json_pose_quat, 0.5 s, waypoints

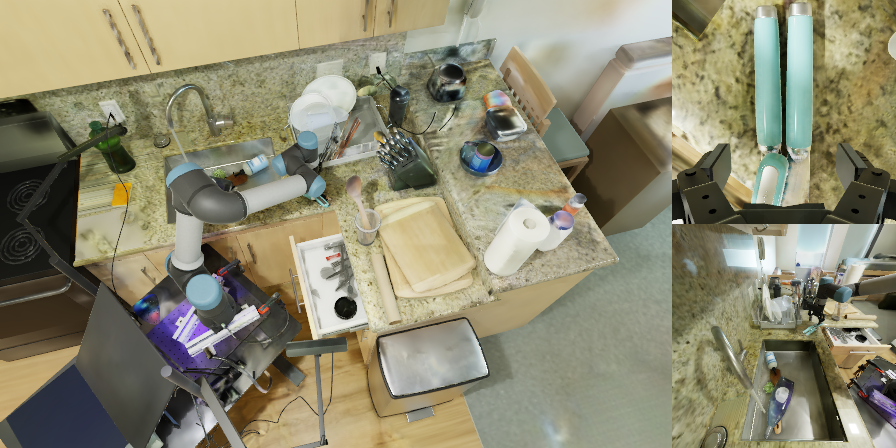R 625 50 84, 0 1 -100, 100 8 0, 70. Camera -133 -725 1592, 39 32 -86, 64 -77 0
{"arm": {"position": [0.625, 0.050, 0.084], "rotation": [0.003, -0.678, -0.735, -0.001], "gripper": 0.070}}

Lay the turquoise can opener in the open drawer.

{"arm": {"position": [0.626, 0.049, 0.021], "rotation": [0.003, -0.678, -0.735, 0.000]}}
